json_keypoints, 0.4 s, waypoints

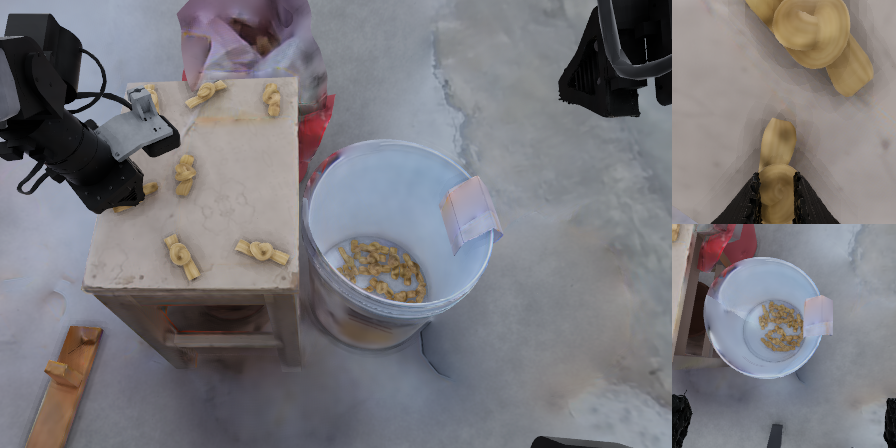R 277 -266 311, 49 3 -87, 3 -100 -1, 94. L 403 182 15, 13 -20 -97, -82 -57 1, 16. Camera 54 0 553, 46 -12 -88, -13 -99 7
{"right": {"points": [217.8, -269.2, 415.4, 274.7, -208.9, 311.5, 278.4, -322.8, 310.0]}, "left": {"points": [388.0, 206.4, 131.6, 388.3, 171.8, 15.3, 418.3, 192.6, 14.9]}}

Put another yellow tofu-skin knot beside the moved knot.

{"right": {"points": [217.7, -269.2, 415.4, 274.6, -208.8, 311.6, 278.3, -322.8, 310.1]}, "left": {"points": [390.2, 206.1, 132.6, 392.0, 172.6, 16.2, 418.8, 191.2, 15.9]}}
